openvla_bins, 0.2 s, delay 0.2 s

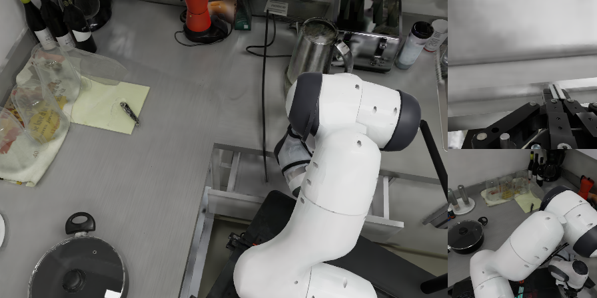R 327 185 1254, 11 49 86, 96 17 -22, 0. Camera 1142, 0 -49 -87

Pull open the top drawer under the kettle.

128 129 128 128 128 128 0
